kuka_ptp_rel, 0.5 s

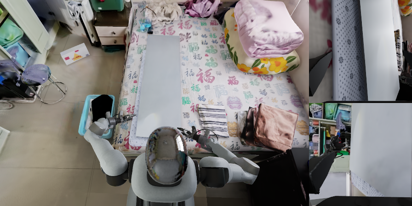R joints -52 41 -25 70 104 -19 -40, 409 -144 239, 48 83 -30, -1 -33 -94, 98. L joints 7 -55 103 -32 -143 18 64, 537 245 212, 43 -82 -39, -5 -45 89, 98. Camera -112 26 1620, 49 3 -87, 3 -100 -1

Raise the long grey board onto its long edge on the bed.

R: PTP_REL {A1 -2.31, A2 1.91, A3 0.21, A4 4.70, A5 1.22, A6 4.58, A7 5.56}
R: GRIP(97.8)
